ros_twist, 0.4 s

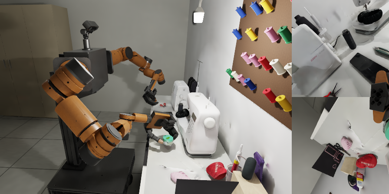R 492 -270 86, 36 -69 -63, -93 -29 -21, 47, tips -91 -70 152, -119 -140 144, -85 -148 146, -38 -90 41, -19 -109 34. L 392 262 125, 67 3 -74, 5 -100 0, 44, tips -97 76 147, -100 121 152, -75 138 149, -37 91 42, -19 109 34. Camera 456 -1215 715, -10 93 -34, 99 10 0

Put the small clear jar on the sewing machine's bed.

right_twist: {linear: {x: -0.012, y: 0.019, z: 0.010}, angular: {x: -0.01, y: 0.00, z: 0.17}}
right_gripper: {position: 0.044}
right_thumb: {thumb_x: 0.000, thumb_y: 0.000, thumb_z: 0.000}
right_index: {index_x: 0.000, index_y: 0.000, index_z: 0.000}
right_middle: {middle_x: 0.000, middle_y: 0.000, middle_z: 0.000}
right_ring: {ring_x: 0.000, ring_y: 0.000, ring_z: 0.000}
right_little: {little_x: 0.000, little_y: 0.000, little_z: 0.000}
left_twist: {linear: {x: 0.000, y: 0.000, z: 0.000}, angular: {x: 0.00, y: 0.00, z: 0.00}}
left_gripper: {position: 0.043}
left_thumb: {thumb_x: 0.000, thumb_y: 0.000, thumb_z: 0.000}
left_index: {index_x: 0.000, index_y: 0.000, index_z: 0.000}
left_middle: {middle_x: 0.000, middle_y: 0.000, middle_z: 0.000}
left_ring: {ring_x: 0.000, ring_y: 0.000, ring_z: 0.000}
left_little: {little_x: 0.000, little_y: 0.000, little_z: 0.000}
